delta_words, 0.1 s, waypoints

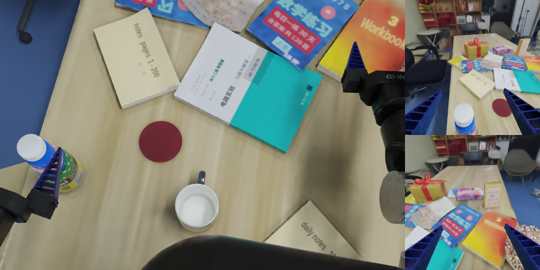R 304 646 364, 1 26 97, 100 3 -2, 103. L -255 605 189, 32 17 93, 95 1 -33, 103. Camera 883, 0 95 31, 100 0 0

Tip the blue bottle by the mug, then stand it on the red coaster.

L left 32 down 25 near 64 tipnear 3 tipleft 1
